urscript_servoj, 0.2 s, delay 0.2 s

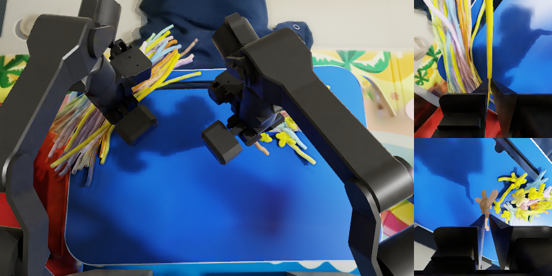R joints 27 114 96 -74 -2 -11, 323 -57 87, -6 1 -100, 61 -79 -4, 6. L joints -7 112 92 -69 2 41, 366 184 84, 0 -3 -100, -73 -68 2, 2. Camera 130 9 708, 28 2 -96, 1 -100 -2
servoj([0.4781, 1.9933, 1.6682, -1.2964, -0.0352, -0.1835]) # right
rq_move(238) # right
servoj([-0.1161, 1.9553, 1.5987, -1.2128, 0.0265, 0.7089]) # left
rq_move(248) # left

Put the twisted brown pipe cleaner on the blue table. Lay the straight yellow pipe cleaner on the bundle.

servoj([0.6762, 1.9532, 1.5258, -1.1767, -0.0434, 0.3259]) # right
rq_move(250) # right
servoj([0.0026, 2.1212, 1.8469, -1.2978, 0.0391, 0.7650]) # left
rq_move(255) # left
